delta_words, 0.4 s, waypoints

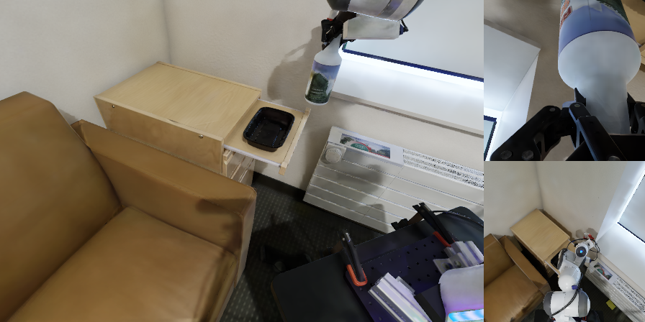R 295 244 769, -5 84 54, -99 1 -11, 38. Camera 504, 5 71 71, 100 -6 0

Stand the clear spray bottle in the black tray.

R left 60 up 6 near 34 tipaway 1 ccw 3 tipleft 1 close 38
